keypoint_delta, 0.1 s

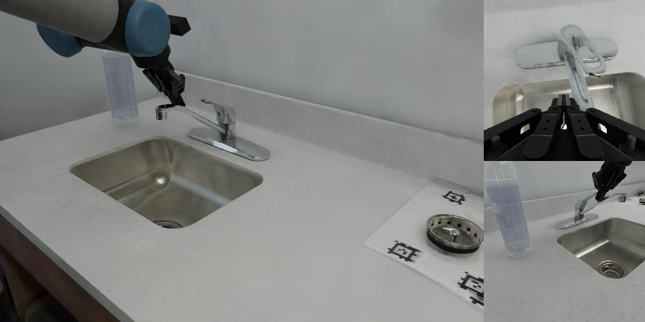R -139 266 842, 31 91 29, 68 0 -74, 1. Camera 404, 0 44 90, 100 0 0

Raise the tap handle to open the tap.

R502473499503500497497500503
